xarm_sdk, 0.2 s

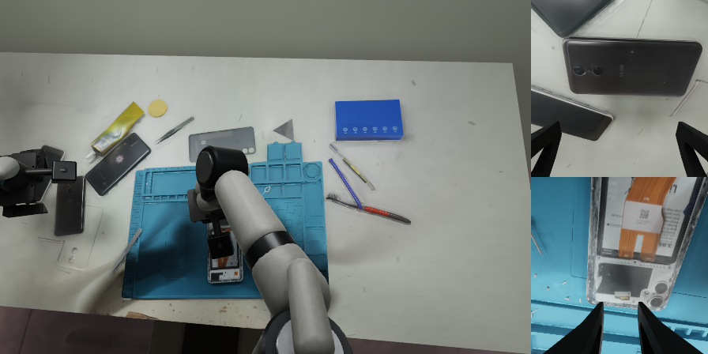R 421 -130 43, 0 -1 -100, -28 96 -1, 26. L 425 265 92, -3 16 -99, -97 -24 -1, 88. Camera 277 -301 760, 30 12 -95, 9 -99 -9
right.set_servo_cartesian([421.3, -129.5, 43.2, -179.7, 0.0, -163.6])
right.set_gripper_position(249)
left.set_servo_cartesian([425.3, 265.5, 92.5, -179.6, 9.1, -75.8])
left.set_gripper_position(835)

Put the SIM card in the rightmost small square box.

right.set_servo_cartesian([421.3, -127.2, 34.3, -179.7, 0.0, -164.0])
right.set_gripper_position(257)
left.set_servo_cartesian([425.3, 265.6, 92.5, -179.6, 9.1, -75.8])
left.set_gripper_position(850)
